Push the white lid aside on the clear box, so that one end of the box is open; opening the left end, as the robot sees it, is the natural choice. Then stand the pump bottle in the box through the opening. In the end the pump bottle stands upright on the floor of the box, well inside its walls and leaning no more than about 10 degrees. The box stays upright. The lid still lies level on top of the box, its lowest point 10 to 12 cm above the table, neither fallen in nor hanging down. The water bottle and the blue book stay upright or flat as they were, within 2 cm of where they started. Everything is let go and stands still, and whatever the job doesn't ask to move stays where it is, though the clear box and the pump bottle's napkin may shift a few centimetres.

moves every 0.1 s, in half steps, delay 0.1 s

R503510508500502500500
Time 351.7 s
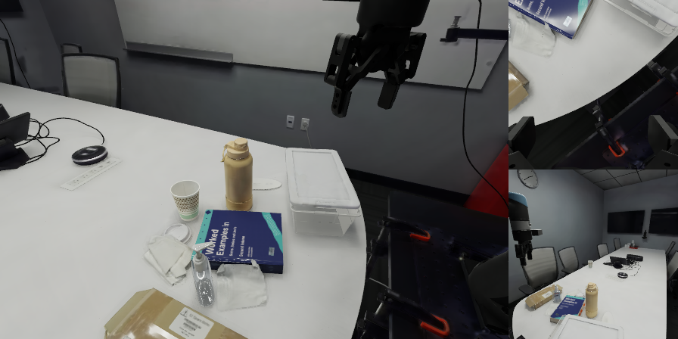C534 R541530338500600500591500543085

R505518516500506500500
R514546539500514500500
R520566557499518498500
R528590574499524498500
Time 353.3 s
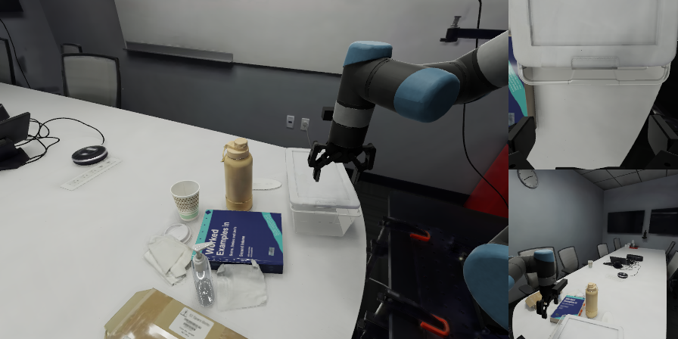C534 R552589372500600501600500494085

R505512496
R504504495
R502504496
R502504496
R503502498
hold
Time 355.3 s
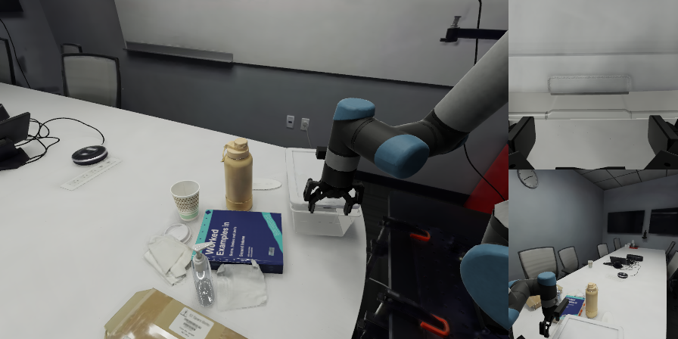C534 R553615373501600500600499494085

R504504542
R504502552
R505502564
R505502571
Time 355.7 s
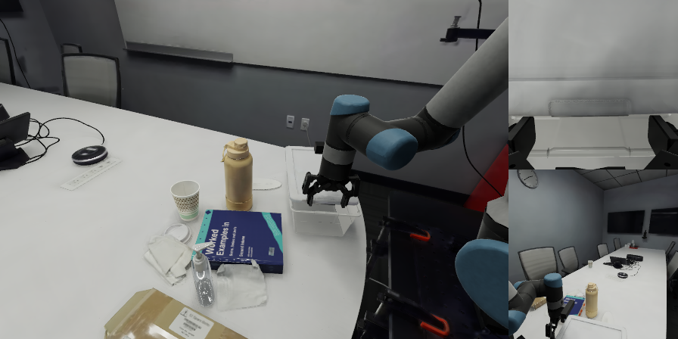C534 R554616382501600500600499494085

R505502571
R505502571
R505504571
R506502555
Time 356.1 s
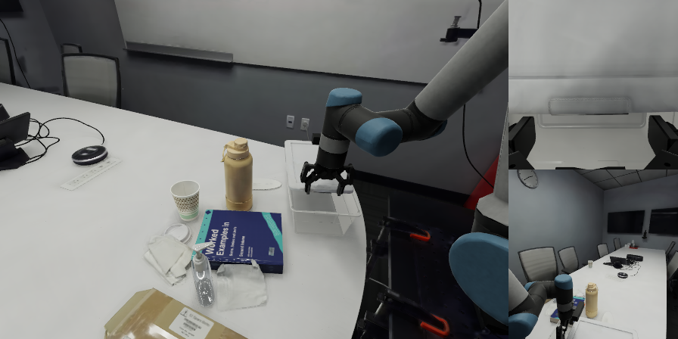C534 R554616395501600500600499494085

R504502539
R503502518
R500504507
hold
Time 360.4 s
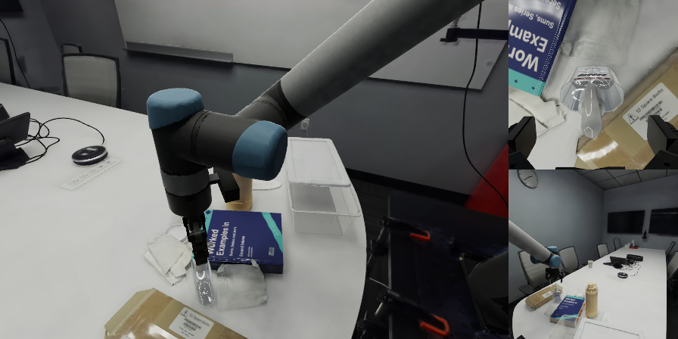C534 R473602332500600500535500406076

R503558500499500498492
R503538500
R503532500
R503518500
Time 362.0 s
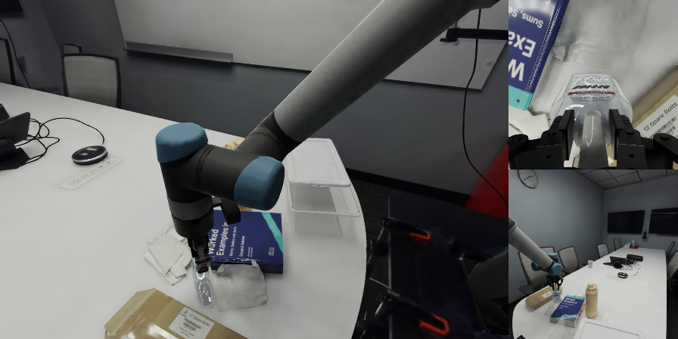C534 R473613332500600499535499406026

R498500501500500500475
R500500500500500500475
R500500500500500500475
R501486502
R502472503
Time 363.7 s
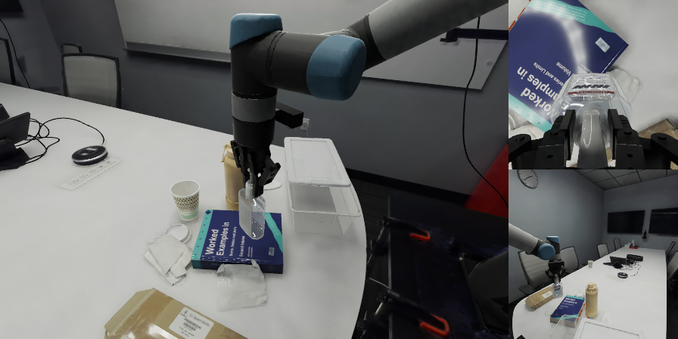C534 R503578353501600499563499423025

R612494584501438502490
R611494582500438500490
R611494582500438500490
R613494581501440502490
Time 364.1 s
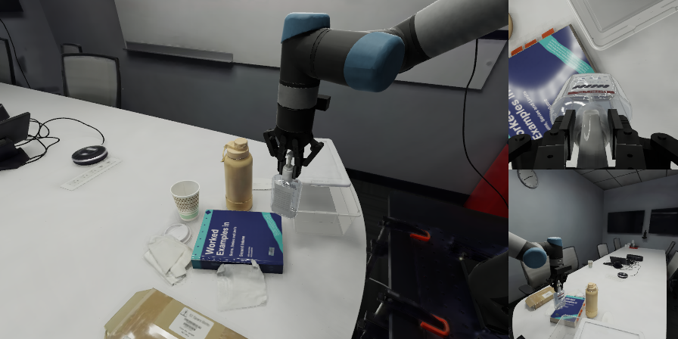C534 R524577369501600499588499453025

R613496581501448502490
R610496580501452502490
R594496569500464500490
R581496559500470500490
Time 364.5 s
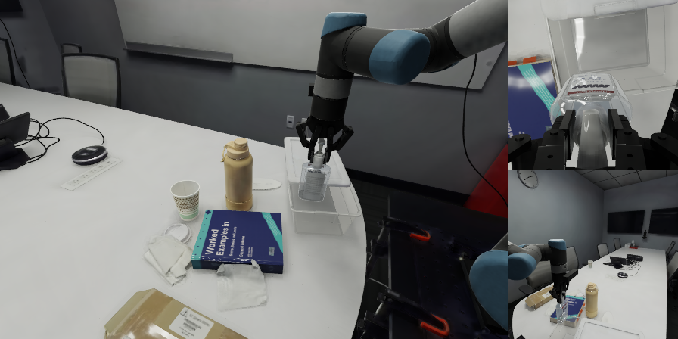C534 R544577383501600499599499485025

R554496539502484499490
R538496527503492500490
R516496508
R508496504
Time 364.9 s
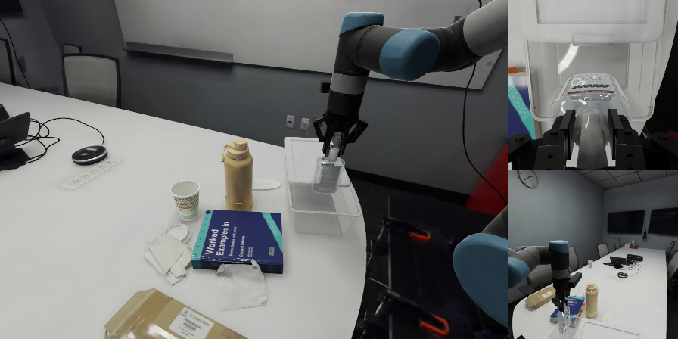C534 R554577391501600500600499495025

R500494500
R500496500
R500496500
R498496501
R498496501
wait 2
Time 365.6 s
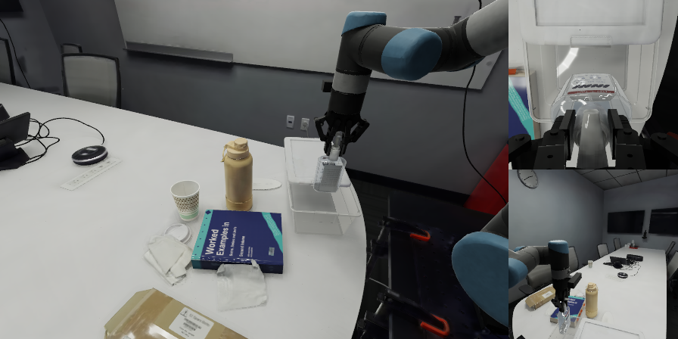C534 R555577391500600500600500495025

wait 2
R500514500
R500528500
R500564500
R502588499
R500608497
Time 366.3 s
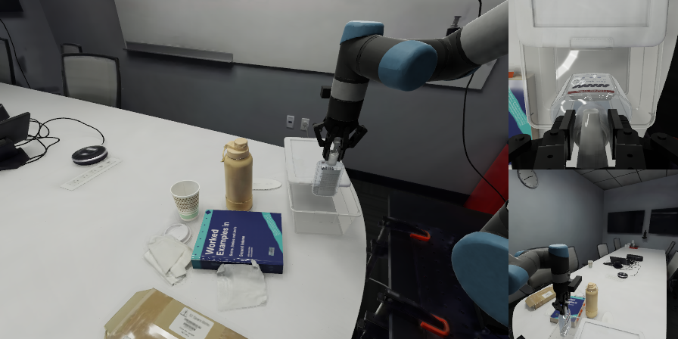C534 R554583391500600501600500495025

R500610497
R500604497
R502596496
R502570496
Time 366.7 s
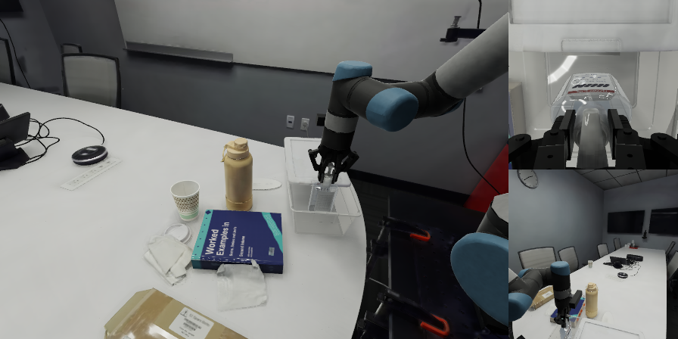C534 R554602391500600501600500495025

R502552496
R502532496
R502530496
R502518496
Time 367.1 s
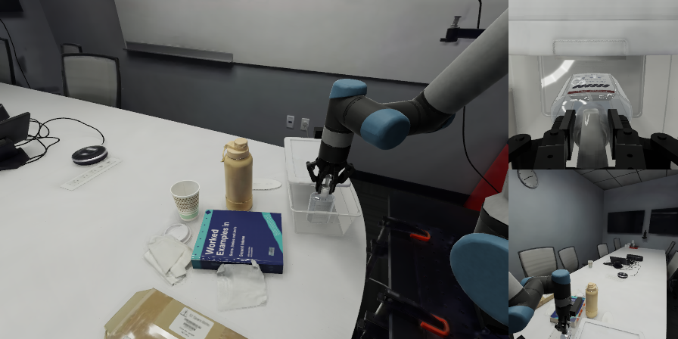C534 R554610391500600501600500495025

R502512496
R502506496
R502504496
R502504496
R502504496
R502504496
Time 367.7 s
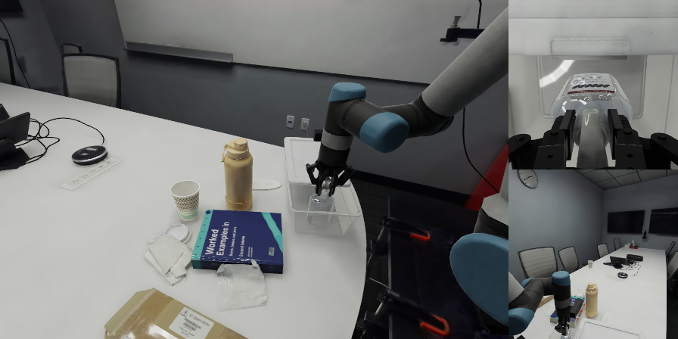C534 R554612391500600501600500495025

hold
hold
hold
hold
R501500502500500500535
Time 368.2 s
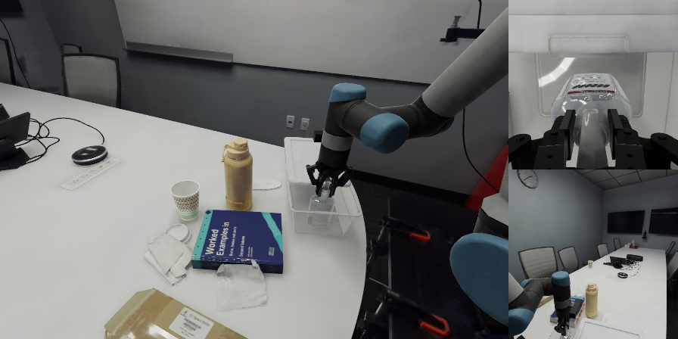C534 R555612391500600500600500495025

R501498502500500500535
R500498500500500500535
R498498501500500500527
R498482501500500500514
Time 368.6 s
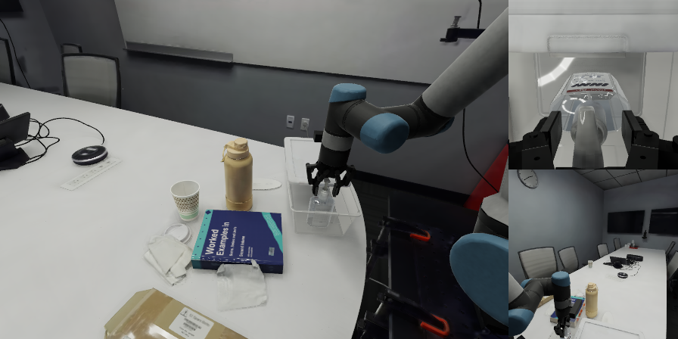C534 R555612391500600500600500495053

R498466501
R500424500
R498396501
R500378503
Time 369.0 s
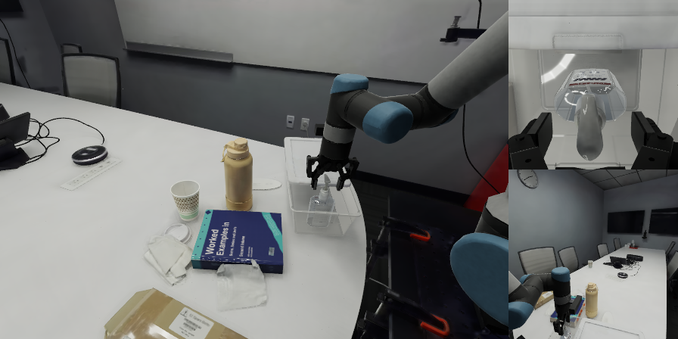C534 R555604390501600500600499495060

R498386504
R500414503
R498440501
R498474501
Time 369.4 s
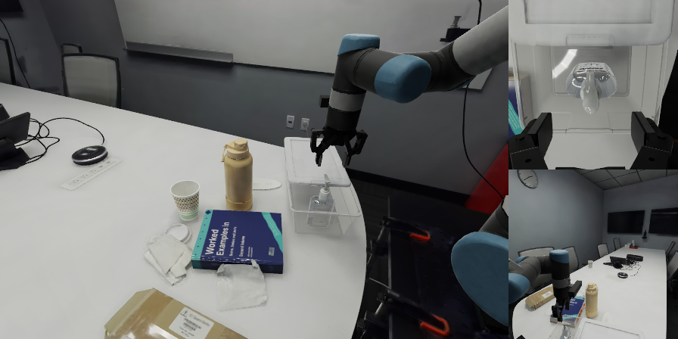C534 R555586391501600500600499495060

R498486501
R498496501
R498496501
hold
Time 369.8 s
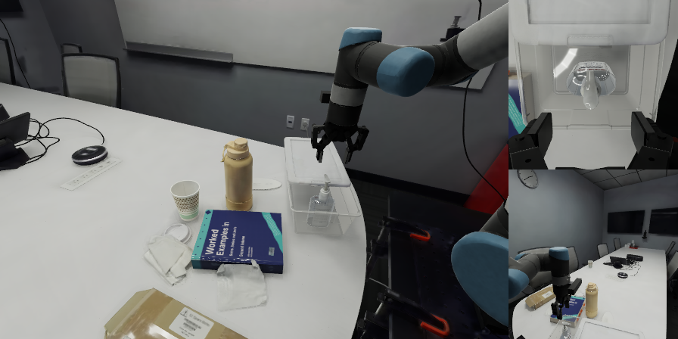C534 R555584391501600500600499495060

hold
hold
hold
hold
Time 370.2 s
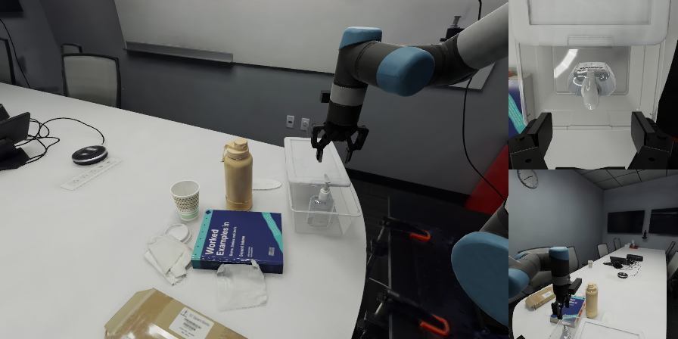C534 R555584391501600500600499495060

hold
hold
hold
hold
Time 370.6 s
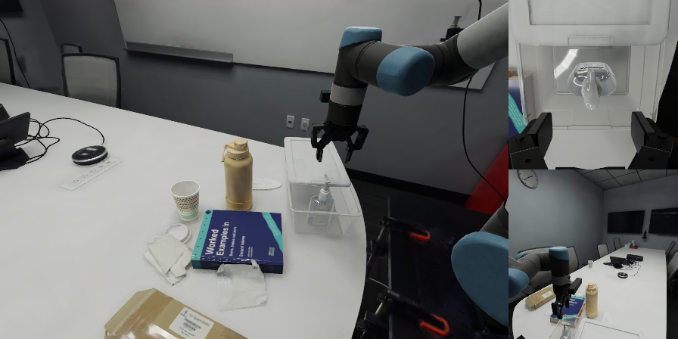C534 R555584391500600500600500495060

hold
hold
hold
hold
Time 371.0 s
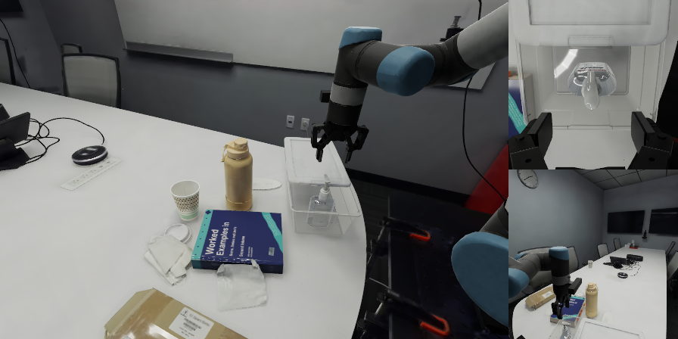C534 R555584391500600500600500495060

done
